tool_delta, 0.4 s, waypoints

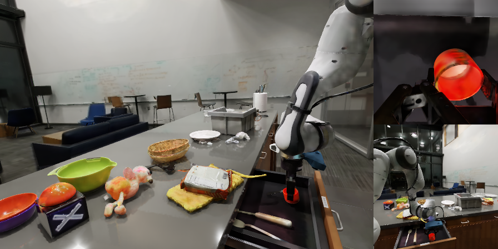R 391 460 679, 2 100 0, -48 1 -88, 56. Camera 377, -1 21 98, 100 6 0

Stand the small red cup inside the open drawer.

R489494508499498499460
